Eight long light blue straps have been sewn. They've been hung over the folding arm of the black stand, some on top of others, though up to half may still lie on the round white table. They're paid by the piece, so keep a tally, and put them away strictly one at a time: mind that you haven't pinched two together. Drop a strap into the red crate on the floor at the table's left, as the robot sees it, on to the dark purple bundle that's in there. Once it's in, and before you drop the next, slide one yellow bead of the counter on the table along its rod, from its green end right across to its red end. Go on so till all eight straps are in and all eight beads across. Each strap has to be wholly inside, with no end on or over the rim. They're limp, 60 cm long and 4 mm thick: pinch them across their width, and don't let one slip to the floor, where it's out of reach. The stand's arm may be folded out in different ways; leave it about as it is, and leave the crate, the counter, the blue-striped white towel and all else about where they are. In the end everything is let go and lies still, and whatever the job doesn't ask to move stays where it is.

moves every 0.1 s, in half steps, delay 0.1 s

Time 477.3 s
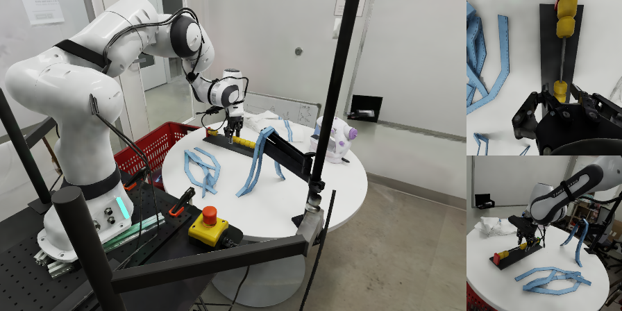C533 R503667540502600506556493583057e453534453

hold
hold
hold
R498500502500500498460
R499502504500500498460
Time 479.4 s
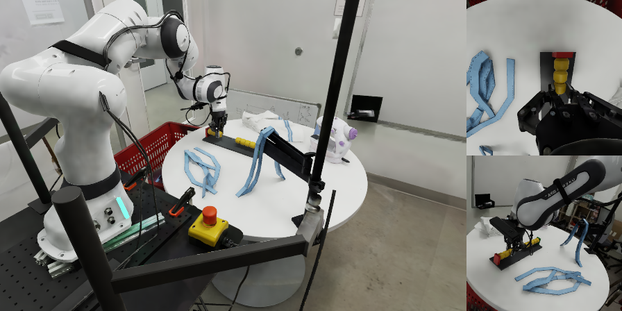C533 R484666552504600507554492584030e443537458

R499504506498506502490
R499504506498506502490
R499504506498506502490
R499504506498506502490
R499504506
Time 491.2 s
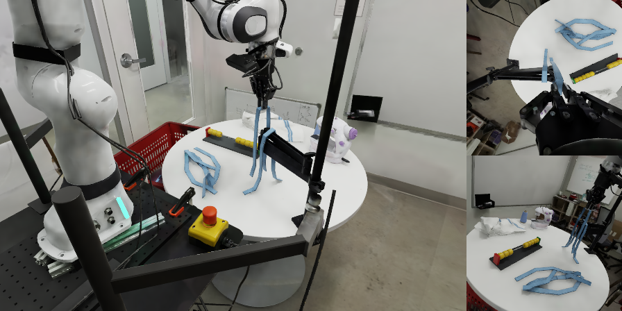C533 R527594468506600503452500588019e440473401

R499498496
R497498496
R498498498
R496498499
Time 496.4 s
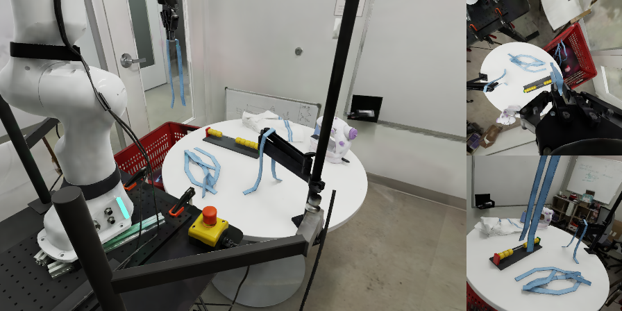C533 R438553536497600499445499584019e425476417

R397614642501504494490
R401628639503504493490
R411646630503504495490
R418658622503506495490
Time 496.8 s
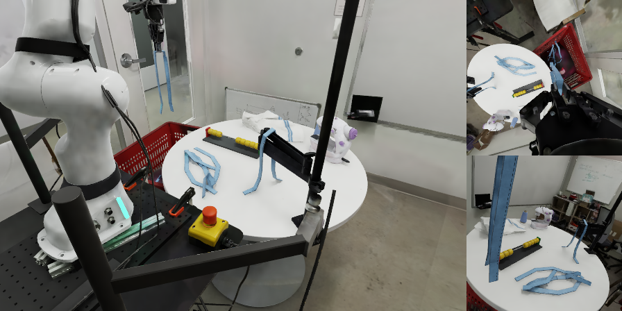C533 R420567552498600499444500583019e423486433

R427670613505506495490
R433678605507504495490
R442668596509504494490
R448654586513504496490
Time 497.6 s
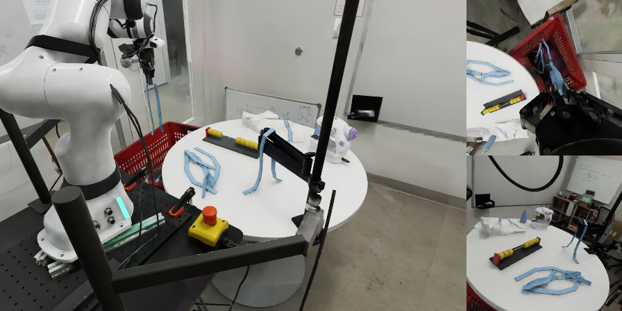C533 R400608571496600505444493582019e417510453

R497534529505504493490
R501526526505504493490
R502522522505506493490
R503522520505504493490
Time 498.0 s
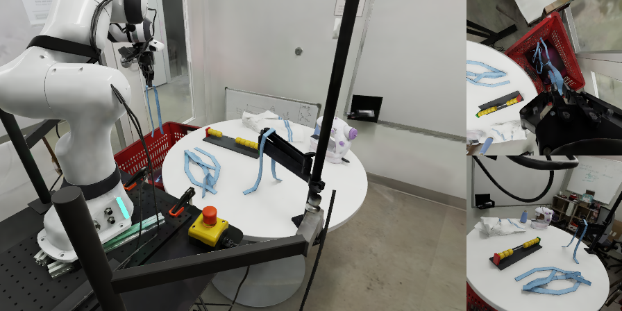C533 R399610573496600507444492582019e417512454

R503524518503504493490
R503524518503504493490
R501522516503504493490
R500516512503504495490
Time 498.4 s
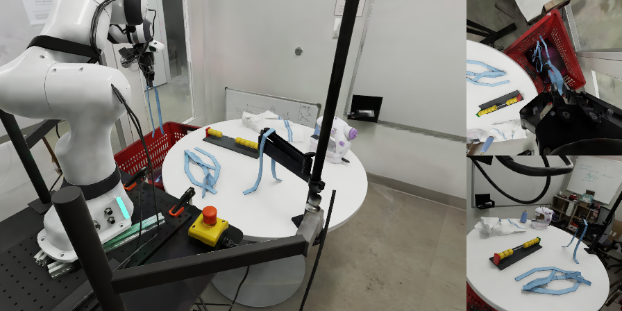C533 R400611574497600507444492583019e416513454

R499508508
hold
R502496500
R504496497
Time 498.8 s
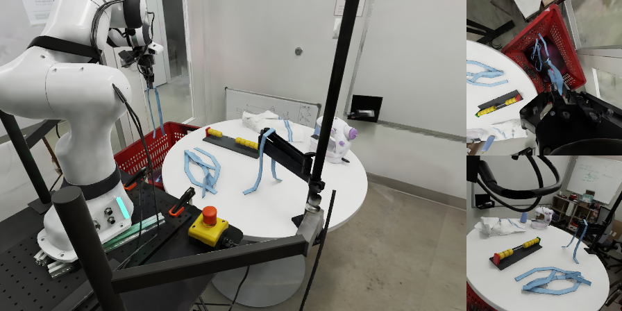C533 R399614576499600509445492583019e415515455

R501498496
R501498496
R501498496
R501498496
R501498496
R501498496
R501498496
R501498496
R501498496
R501498496
R499498494
R499498494
R497498494
R497498494
R497500494
R497500494
R499500494
hold
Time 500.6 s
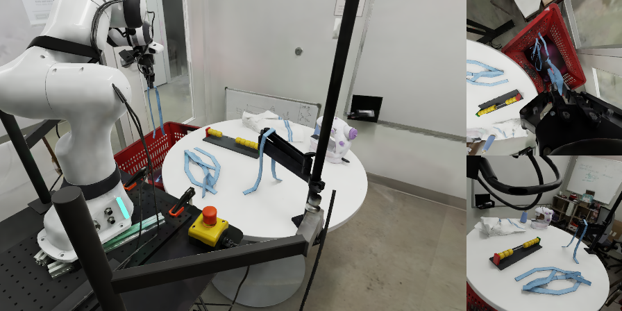C533 R400613576499600509446492584019e415515455

hold
hold
hold
hold
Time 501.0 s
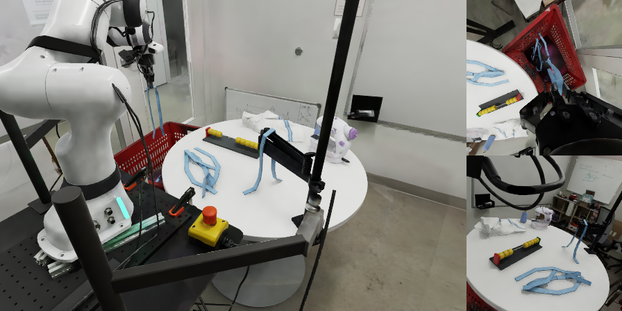C533 R400613575499600509445492584019e415514455

hold
R500500502500500500537
R498500502500500500537
R498500502500498500536
R498502502500500500527
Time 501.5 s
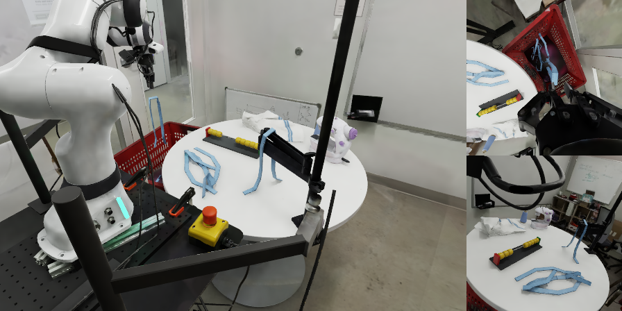C533 R400613575499600508446492584033e415514455

R500502502500500500518
R500502502500500500509
hold
hold
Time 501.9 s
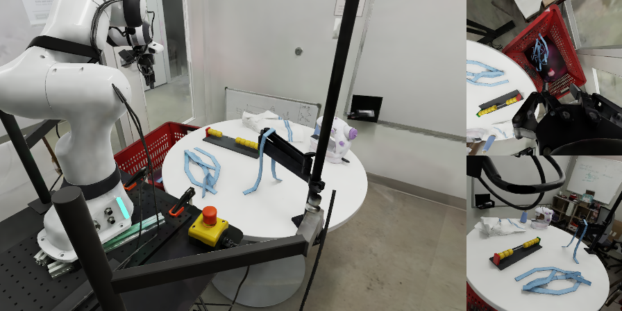C533 R400613575499600509446492584056e415514455

hold
hold
hold
hold
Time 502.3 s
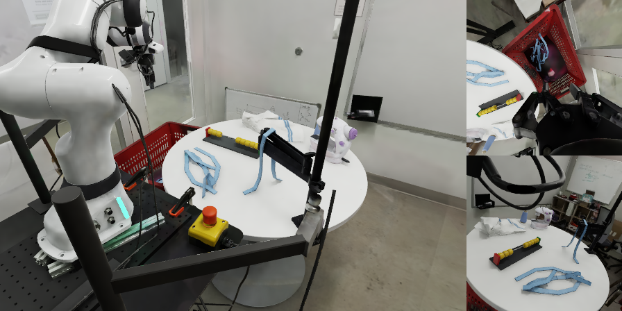C533 R400613575499600509446492584056e415514455

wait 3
R512506498500510500500
R525508493498520500500
R557518480498534502500
R582526467498544502500
R616536453498552502500
R638536441501558504500
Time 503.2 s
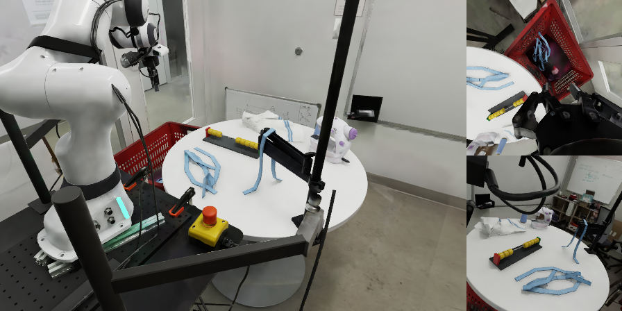C533 R408616574500600507459494591056e418514455

R649534433503562504500
R651532426503566504500
R649532425503568504500
R643530424503568504500
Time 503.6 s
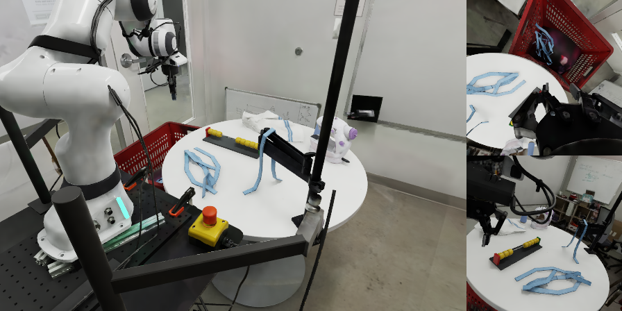C533 R433624566501600506488494599056e425511453

R641532426503566504500
R640532428502566502500
R640532432502564502500
R641532434502560502500
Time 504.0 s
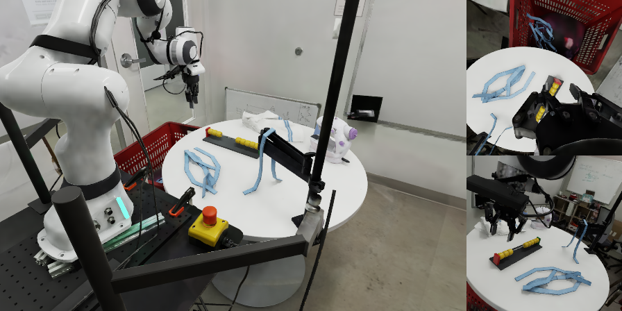C533 R454629557502600505517495598056e430509451

R641534438502554502500
R644536442504550501500
R645546448504538501500
R643554450504528501500
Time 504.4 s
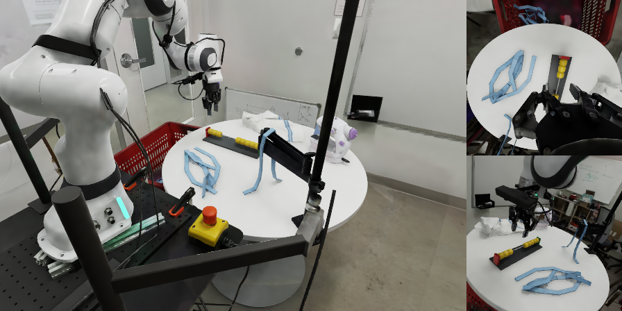C533 R481635545502600503546497589056e439510449

R633580460504518499500
R623602472506508499500
R592618492506502499500
R566626507506500499500
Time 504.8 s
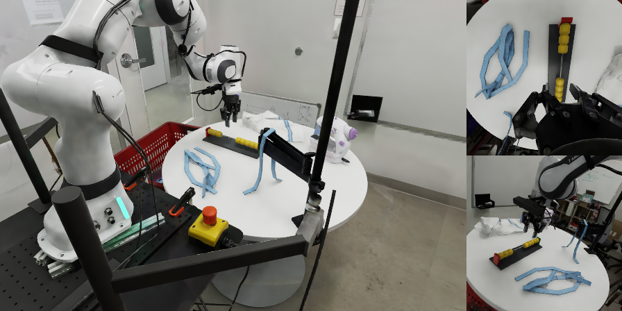C533 R501645535502600502555498583056e448516449

R536612522506498499500
R518594531508498499500
R508568535508498499500
R506548532508498499500
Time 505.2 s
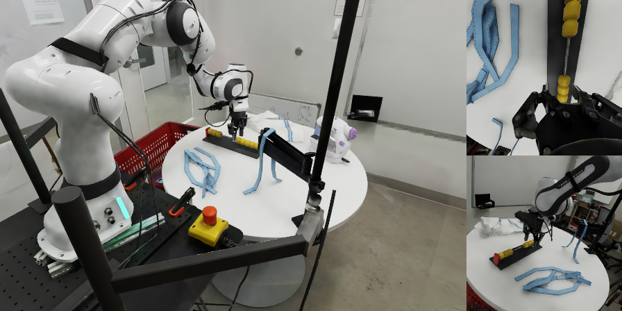C533 R507662533502600501555498583056e452528452

R507530529508498499500
R506522523506498501500
R505514519506498501500
R505508519506498501500
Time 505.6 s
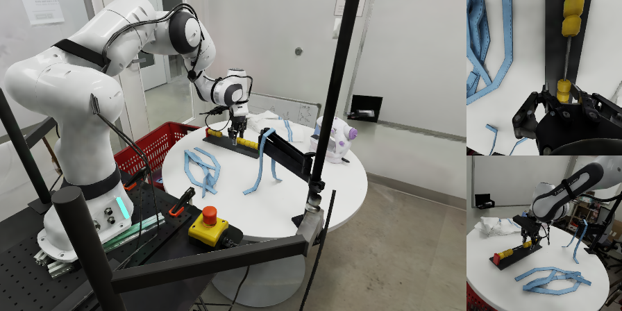C533 R507666534503600502555497583056e453533453

R503506518
R503504516
R500506514
R502506512
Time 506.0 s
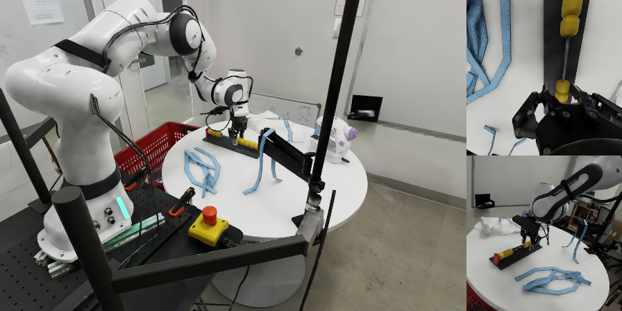C533 R508666535502600503555496584056e453534453

R501504508
R503504506
hold
hold
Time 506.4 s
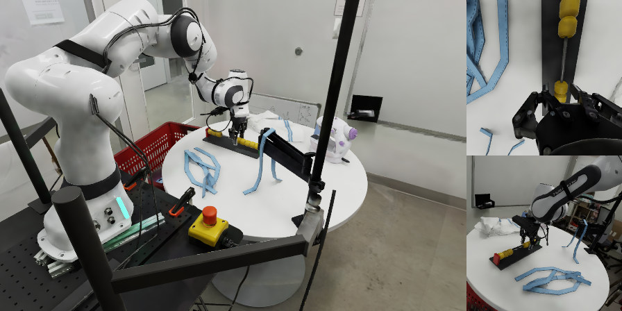C533 R508667537502600504554495584056e454535453

hold
hold
hold
R498498500500500500460
R498500502500500500460
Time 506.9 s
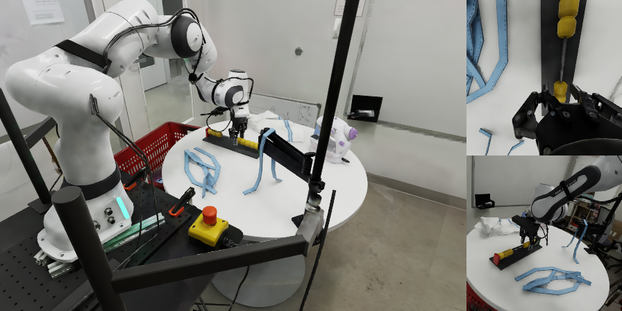C533 R508667537502600505554495584054e454535453

R498500502500500500460
R498500502500500500460
R498500500500500500467
R498500498498500500470
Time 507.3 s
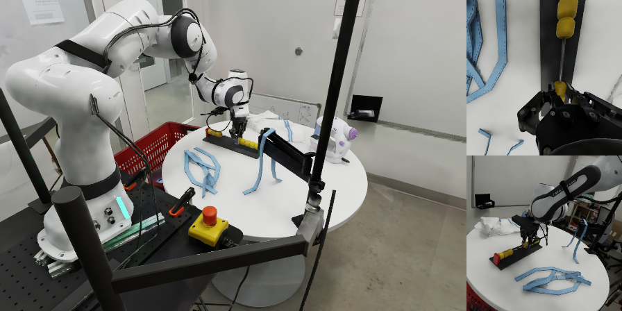C533 R508667537502600505554494584030e454535453

R487500504498500500470
R478500512498500500470
R456500524
R440500537
